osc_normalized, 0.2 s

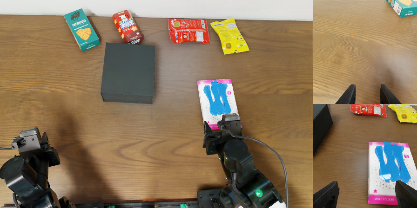R 224 -215 154, 88 1 -47, 2 -100 1, 60. L 234 311 141, 88 11 -46, 12 -99 1, 25. Camera 31 45 924, 33 -10 -94, -11 -99 7

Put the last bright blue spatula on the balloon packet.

done
